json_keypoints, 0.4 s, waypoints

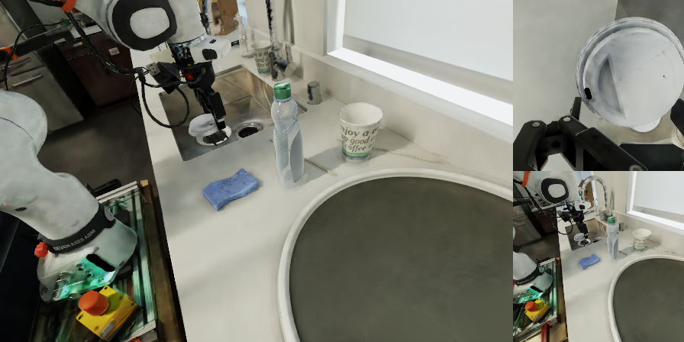R 370 127 69, 0 -1 -100, -10 99 -1, 84. Camera 283 -482 415, 20 71 -67, 89 -41 -18
{"arm": {"points": [370.2, 129.0, 188.8, 375.8, 75.7, 69.5, 364.9, 179.2, 68.2]}}

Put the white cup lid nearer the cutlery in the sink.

{"arm": {"points": [405.2, 217.9, 52.7, 405.7, 177.5, -67.2, 403.6, 257.9, -67.3]}}
